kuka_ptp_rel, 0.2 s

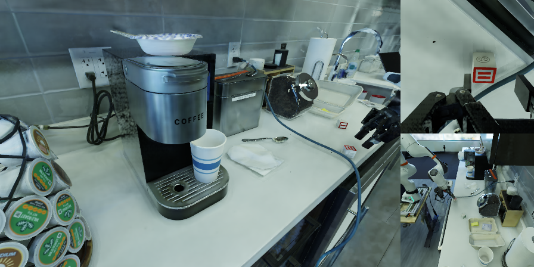R joints -26 -3 10 -147 42 152 -94, 476 -102 67, 29 24 -93, -65 76 -1, 52. Camera 334 633 387, 72 -50 -49, -56 -83 1

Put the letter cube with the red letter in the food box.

PTP_REL {A1 1.07, A2 2.95, A3 0.01, A4 0.79, A5 2.18, A6 2.17, A7 -1.75}
GRIP(51.6)
